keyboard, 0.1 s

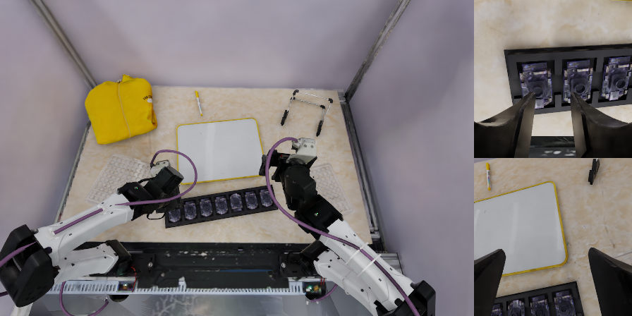R 141 707 370, -8 27 96, 97 24 2, 87. L -197 862 273, 7 90 43, 97 -16 17, 36. Camera 931, 2 89 46, 100 -2 0

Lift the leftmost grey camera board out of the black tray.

L> a1 f1 x1
